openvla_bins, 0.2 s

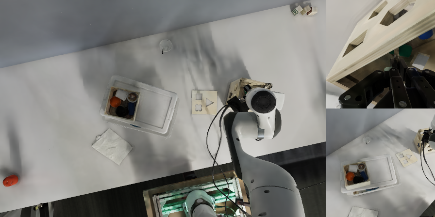R 438 -60 870, 38 -13 92, -59 -79 14, 10. Camera 963, -1 -4 -100

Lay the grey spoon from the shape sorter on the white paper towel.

128 125 115 128 128 128 0
